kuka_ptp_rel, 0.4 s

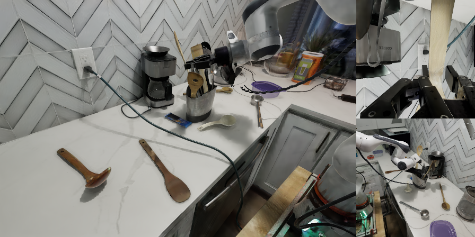R joints -8 -15 6 -135 96 131 -116, 597 119 261, 62 72 -32, -75 66 3, 26. Camera 59 598 465, 65 -54 -54, -61 -79 5

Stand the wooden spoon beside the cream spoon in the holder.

PTP_REL {A1 -0.16, A2 2.70, A3 -1.65, A4 -3.03, A5 3.07, A6 -1.93, A7 -7.14}
GRIP(0.1)
